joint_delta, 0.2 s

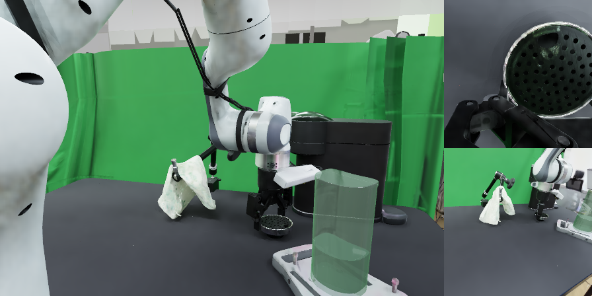R joints -19 41 6 -106 -6 147 -64, 620 -136 18, 1 0 -100, -82 58 0, 80. Camera -127 -261 388, 92 33 -20, 33 -94 0

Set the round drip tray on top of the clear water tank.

R499503501508500489499461
